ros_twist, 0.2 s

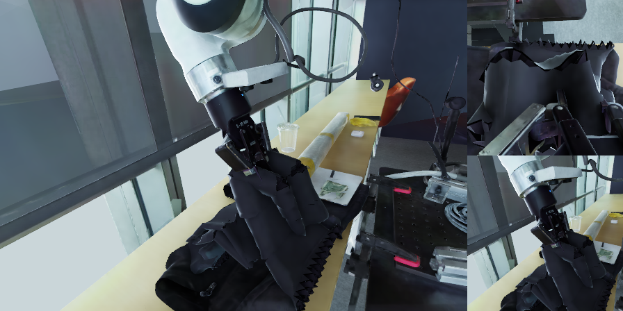R 522 252 230, -46 0 -89, -1 100 1, 32. Camera 341 578 444, 54 -73 -41, -82 -56 -9

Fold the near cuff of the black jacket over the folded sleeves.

twist: {linear: {x: 0.022, y: -0.003, z: -0.005}, angular: {x: -0.01, y: 0.02, z: 0.01}}
gripper: {position: 0.000}
